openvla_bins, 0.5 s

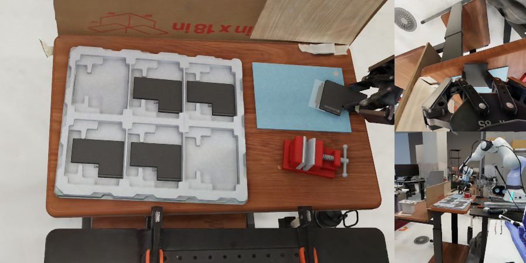R 306 -66 1004, -62 15 77, -31 86 -41, 44. Camera 851, 16 -39 -91

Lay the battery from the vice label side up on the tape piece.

128 127 126 128 128 128 169
